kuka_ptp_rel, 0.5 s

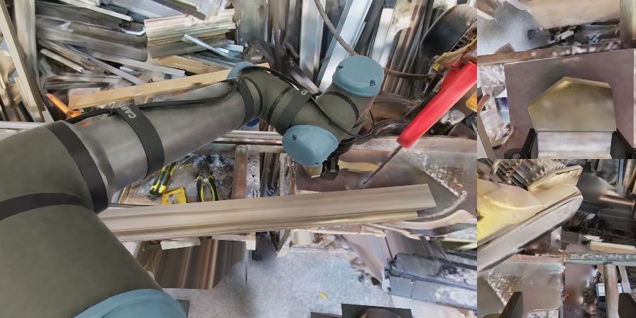R joints -129 -84 -92 -74 108 -37, 382 -682 414, 47 1 -88, 3 -100 0, 87. L joints -127 -111 -94 -62 86 -123, 400 -182 124, 0 -5 -100, 100 -9 1, 65. Camera 73 -5 752, 46 7 -88, 7 -100 -4

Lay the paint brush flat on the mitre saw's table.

L: PTP_REL {A1 -0.06, A2 -0.83, A3 -1.09, A4 1.93, A5 0.00, A6 -0.06}
L: GRIP(24.8)
